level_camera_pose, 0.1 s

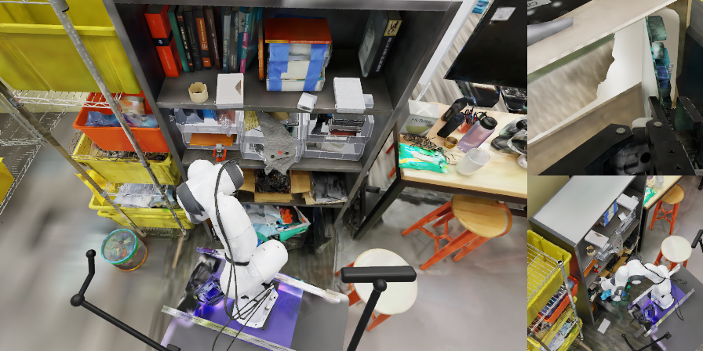R -349 1288 799, -31 77 56, -89 -44 12, 15. Camera 1232, 0 84 54, 100 0 0
R413822450469577556411456512015

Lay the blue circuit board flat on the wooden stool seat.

R414820449472579555411457517000
